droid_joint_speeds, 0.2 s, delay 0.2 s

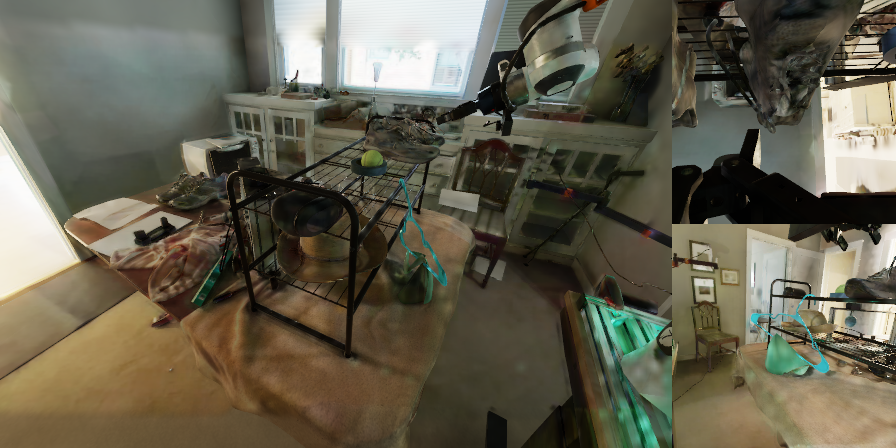R joints 1 -3 -39 -125 85 144 -107, 574 -343 451, 88 7 -47, -6 100 4, 89. Camera 403 548 591, 43 -74 -52, -85 -52 2

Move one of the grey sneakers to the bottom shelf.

[0.04, 0.41, 0.09, 0.28, 0.58, 0.12, -0.17, 0.00]
